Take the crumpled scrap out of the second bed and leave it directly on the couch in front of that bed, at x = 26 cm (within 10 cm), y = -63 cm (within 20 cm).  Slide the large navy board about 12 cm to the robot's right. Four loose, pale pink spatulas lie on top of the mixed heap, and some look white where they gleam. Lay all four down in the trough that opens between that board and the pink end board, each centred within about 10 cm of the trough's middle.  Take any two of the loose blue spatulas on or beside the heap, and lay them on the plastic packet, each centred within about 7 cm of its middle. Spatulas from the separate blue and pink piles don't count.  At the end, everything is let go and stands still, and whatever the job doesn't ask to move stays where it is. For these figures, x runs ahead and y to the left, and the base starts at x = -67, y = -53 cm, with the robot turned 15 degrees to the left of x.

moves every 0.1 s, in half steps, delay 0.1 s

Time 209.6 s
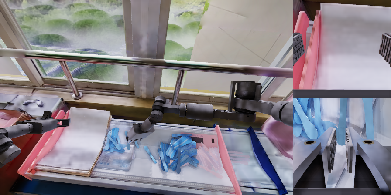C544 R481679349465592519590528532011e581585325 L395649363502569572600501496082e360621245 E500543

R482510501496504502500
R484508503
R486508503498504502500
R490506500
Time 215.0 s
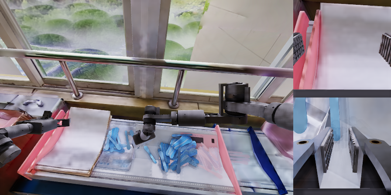C544 R494687348487595530591499541018e574584324 L395649363502569572600501496082e360621245 E500543

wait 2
R498504500
R496508498
R496508498502498498500
R496510498
R494510498502498498500
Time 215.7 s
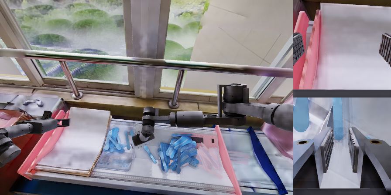C544 R493688348488595530591499541018e573585323 L395649363502569572600501496082e360621245 E500543

R496508500
R496508498502498498500
R496508498502496498500
R496506498
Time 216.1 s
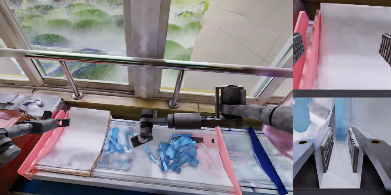C544 R492690347488594531590497543018e571586322 L395649363502569572600501496082e360621245 E500543

hold
hold
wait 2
R500504502
R500506504
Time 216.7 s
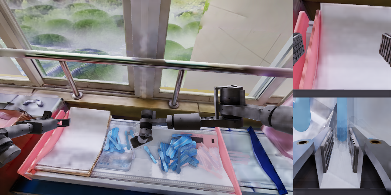C544 R492691348488594531590497544018e570586321 L395649363502569572600501496082e360621245 E500543

R500506506
R498508504
R498510504
R500506502
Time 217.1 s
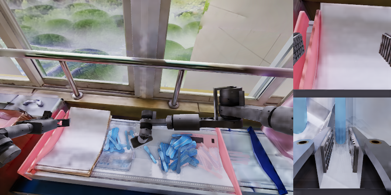C544 R492692348489594531590496544018e570586321 L395649363502569572600501496082e360621245 E500543

R500506502
R498508502
R500506502
hold
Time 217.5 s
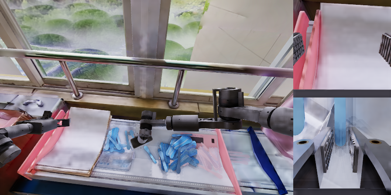C544 R492693349489594531590496544018e569587320 L395649363502569572600501496082e360621245 E500543

hold
hold
R500500500500500498492
R500500500500500498492
R498500498500500500494
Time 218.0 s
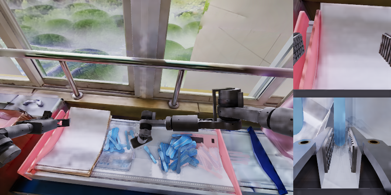C544 R492694349489594531590496544014e569587320 L395649363502569572600501496082e360621245 E500543

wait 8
R500500500
R498484500498502502500
R496468498
R484468499496504504500
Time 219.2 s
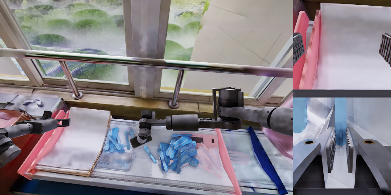C544 R492692348489595530590496544011e569586320 L395649363502569572600501496082e360621245 E500543

R476474503492506506500
R472486503492506506500
R472498503494506506500
R476500501494506504500
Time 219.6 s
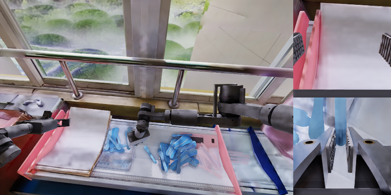C544 R487687349486595526592502539011e568584321 L395649363502569572600501496082e360621245 E500543

R480500501494506504500
R478500503494504504500
R480500501494504502500
R484500501496504502500
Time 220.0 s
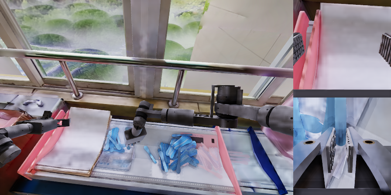C544 R483687349485596523593507535011e565585320 L395649363502569572600501496082e360621245 E500543

R484502501496502504500e494508492
R486502501496502504500
R488502500496504502500
R488502500
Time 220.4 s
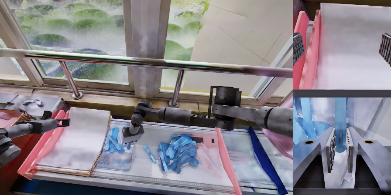C544 R479687350482596520594510533011e562585319 L395649363502569572600501496082e360621245 E500543

R488500500498502502500
R490500500
R492502500498502502500
R492502500
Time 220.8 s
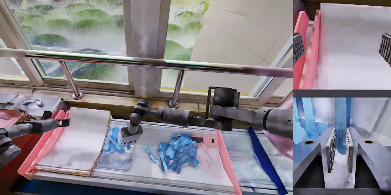C544 R477687350482596519594512531011e560585317 L395649363502569572600501496082e360621245 E500543

R492502500
R490502500498502502500
R490502500
R492502500
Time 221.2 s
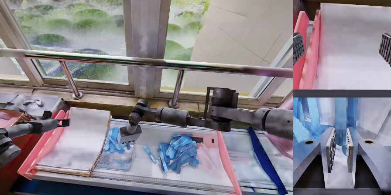C544 R476688350481596518595513530011e558585317 L395649363502569572600501496082e360621245 E500543

R490500500
R490502500498502500500
R490502500
R494500500
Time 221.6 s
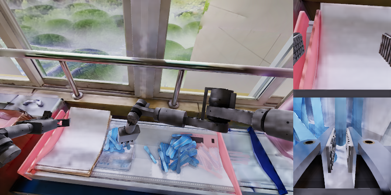C544 R473688350481597518595513529011e556584315 L395649363502569572600501496082e360621245 E500543

hold
hold
hold
hold
R500502500500500502509
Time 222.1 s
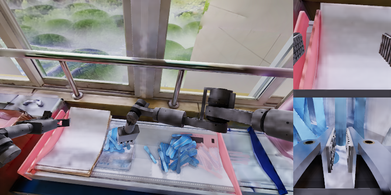C544 R473688350481597518595514529011e555584315 L395649363502569572600501496082e360621245 E500543

R500502500500500502509
R500500502500500500507
hold
hold
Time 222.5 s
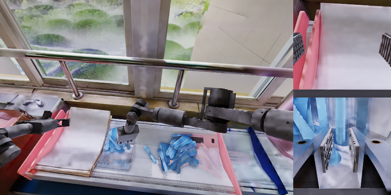C544 R473688350480596518595514529019e556584316 L395649363502569572600501496082e360621245 E500543

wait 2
R506468494
R514436489
R534430489502502500500
R551432484502508498500
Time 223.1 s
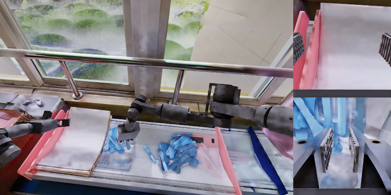C544 R475679348480596517595515528019e561582319 L395649363502569572600501496082e360621245 E500543

R544460488502508498500
R530486497504506498500
R528494497502506498500
R526494495502506498500
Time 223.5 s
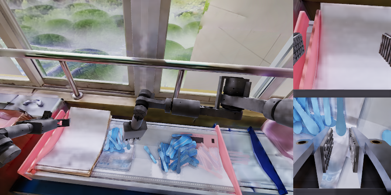C544 R483671345483597520597513522019e569580325 L395649363502569572600501496082e360621245 E500543

R526494497502506498500
R524496495502506498500
R526500495502506498500
R526500493502506498500
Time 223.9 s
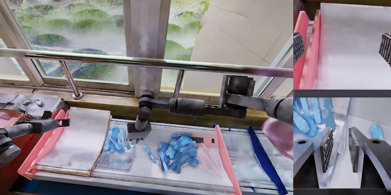C544 R489670344485597522598511518019e573580326 L395649363502569572600501496082e360621245 E500543

R528500495502506498500
R526500495502506498500
R528500497502506498500
R526500495500506498500
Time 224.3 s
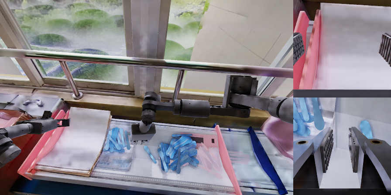C544 R495670343488596524599509513019e577580327 L395649363502569572600501496082e360621245 E500543

R528500495500506498500
R528500495502506498500
R528500495502506498500
R526500495502506498500
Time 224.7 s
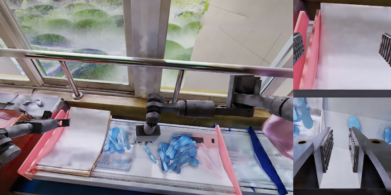C544 R501670341491596525599507508019e580580328 L395649363502569572600501496082e360621245 E500543

R526502495502506498500
R526502495500506498500
R528500495500506498500
R528500497502506498500
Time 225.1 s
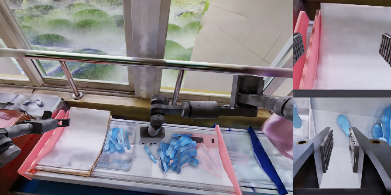C544 R506670340494596526600506503019e583580328 L395649363502569572600501496082e360621245 E500543

R528502495502506498500
R526502495502506498500
R526500495502506498500
R528500495502506498500
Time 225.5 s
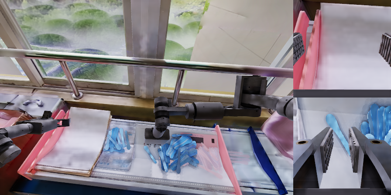C544 R512670339497596528600504499019e586581328 L395649363502569572600501496082e360621245 E500543

R528502497502506498500e518514495
R526502497e522514495
R526502495500504500500
R528502497
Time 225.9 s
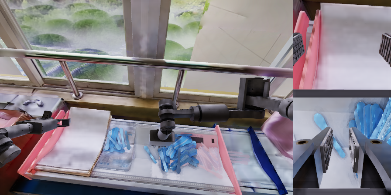C544 R518670338499596529600502495019e590582328 L395649363502569572600501496082e360621245 E500543

R528502497500502498500
R528502497
R526502497500504500500
R526502497
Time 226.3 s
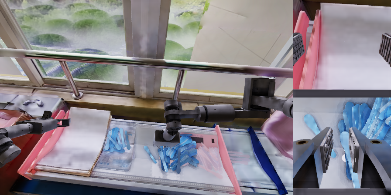C544 R525670338500596529600502492019e595583328 L395649363502569572600501496082e360621245 E500543

R524502497502502498500
R522502497
R520502497500502500500
R520502499e518510495
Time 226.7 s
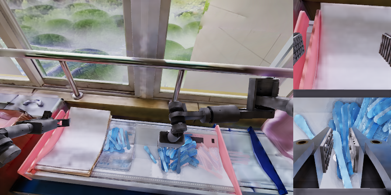C544 R529670337501595530600501491019e598583328 L395649363502569572600501496082e360621245 E500543

R514502499
R512502498500502500500
R512502498
R512502500
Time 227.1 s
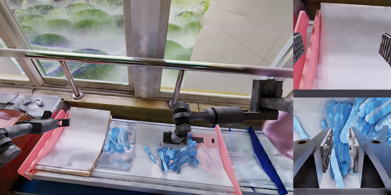C544 R532670336502595530600501490019e601584328 L395649363502569572600501496082e360621245 E500543

R512502500500502498500
R510502500
R508500500
R508500500
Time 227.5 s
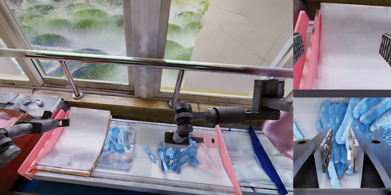C544 R535670337503595530599500489019e603584328 L395649363502569572600501496082e360621245 E500543

R508502500
R510502498500502500500
R510502498
R508502500
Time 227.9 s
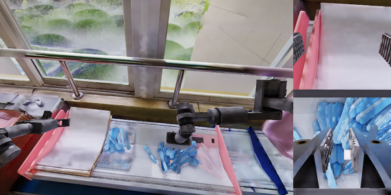C544 R536670336503595530599500488019e604584328 L395649363502569572600501496082e360621245 E500543

R510502500502502500500
R510500500
R508502498
R506502500
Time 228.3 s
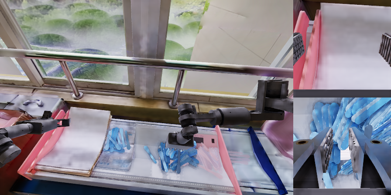C544 R538671336503595531599501488019e606584327 L395649363502569572600501496082e360621245 E500543

hold
hold
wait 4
R508502500496502498500
R516504501494502496500
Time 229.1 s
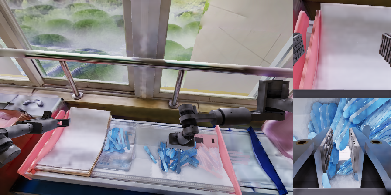C544 R540671335504595530599500487019e607583327 L395649363502569572600501496082e360621245 E500543

R516502501496502496500
R514502501496502496500
R512504502496502498500
R512502502496502498500
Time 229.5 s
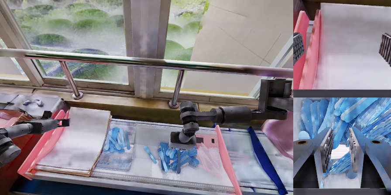C544 R543671336507596527599497486019e608583328 L395649363502569572600501496082e360621245 E500543

R510502502
R506504502
R508504500
R508506500498500498500
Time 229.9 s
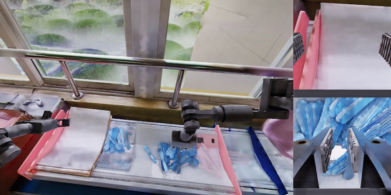C544 R544672336508596525599496485019e609582328 L395649363502569572600501496082e360621245 E500543

R508506502
R506506502
R506506502498502500500
R508506500
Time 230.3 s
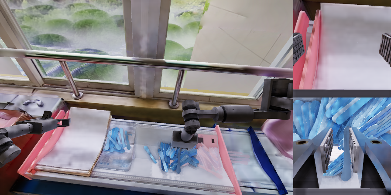C544 R546673336508597524599495485019e610583327 L395649363502569572600501496082e360621245 E500543

R508506500
R508506502
R508506502498500498500
R504504500
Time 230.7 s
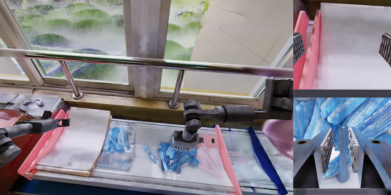C544 R548674336509597523599495484019e612583327 L395649363502569572600501496082e360621245 E500543

hold
hold
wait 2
R502504502
R502508502
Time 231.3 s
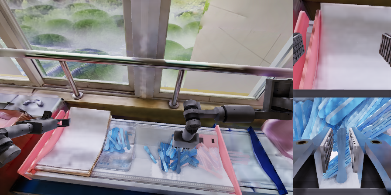C544 R548674337509597523599494484019e612583327 L395649363502569572600501496082e360621245 E500543

R502508502
R502508502
R502510502
R502510502
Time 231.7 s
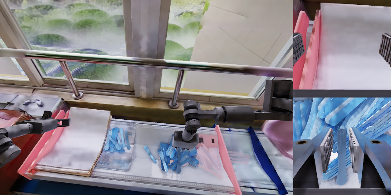C544 R548676337509597522599495484019e612583327 L395649363502569572600501496082e360621245 E500543

R500504502
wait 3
R500504500
hold
R502506500
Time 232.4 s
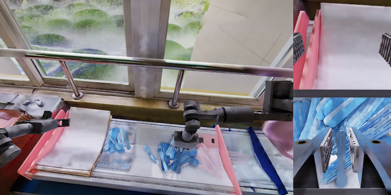C544 R548677337509597522599494484019e612584327 L395649363502569572600501496082e360621245 E500543

R500508502
R500506502
R500508502
R502510502
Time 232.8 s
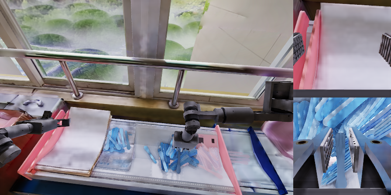C544 R549678338509597522598494484019e612584326 L395649363502569572600501496082e360621245 E500543

R502506500
hold
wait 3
R498504500
R498506500
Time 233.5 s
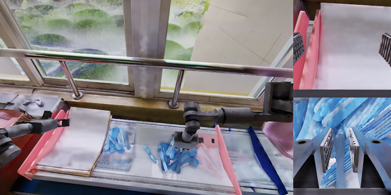C544 R549679338509597522598494484019e612585326 L395649363502569572600501496082e360621245 E500543

R500504498
R500502500
hold
hold
R498500500500500500491
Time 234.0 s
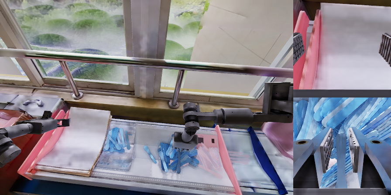C544 R549679338509597522598494484019e612585326 L395649363502569572600501496082e360621245 E500543

R500500500500500500491
R500502500500500500494
hold
hold
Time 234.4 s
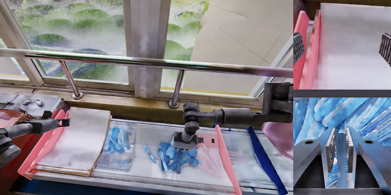C544 R549680338509597522598494484011e612585326 L395649363502569572600501496082e360621245 E500543

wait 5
R498496500
R498492500
R494494500
R492498502
R492500502
R492500502
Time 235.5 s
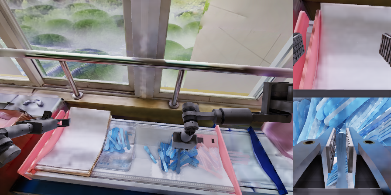C544 R548679338510597522598494484011e611585326 L395649363502569572600501496082e360621245 E500543

R492502502
R494502500
hold
hold
